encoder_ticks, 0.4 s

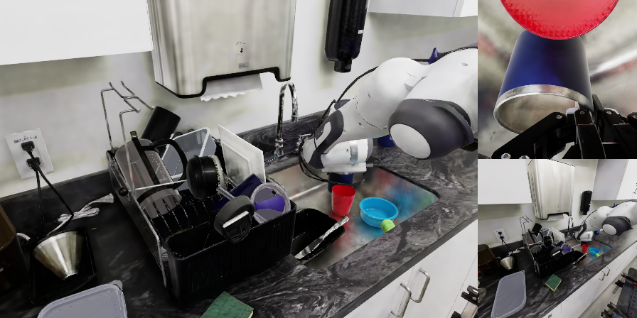R joints -2 73 -31 -75 35 165 6, 712 -393 98, 28 -38 -88, 73 68 -6, 9. Camera 184 516 690, 66 -58 -48, -67 -75 -1
2024,2882,1692,1198,2451,3920,2117,9

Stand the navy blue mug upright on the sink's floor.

2014,2914,1694,1236,2455,3907,2143,0
